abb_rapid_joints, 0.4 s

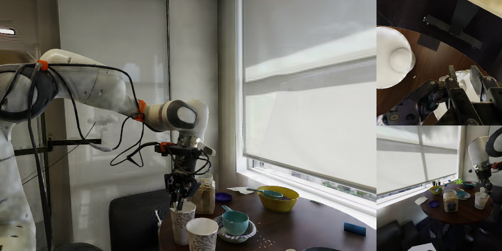R joints 9 -7 1 -117 -7 88 -15, 412 43 136, -33 -18 -93, -47 88 0, 26. Camera 168 -555 424, 43 90 -6, 90 -43 -1
MoveAbsJ [9.4,-7.4,1.0,-117.1,-6.9,88.2,-15.5], vmax, fine, tool0;
g_MoveTo 25.7;

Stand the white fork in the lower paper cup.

MoveAbsJ [9.5,-6.9,0.9,-116.2,-6.4,87.6,-16.1], vmax, fine, tool0;
g_MoveTo 26.0;
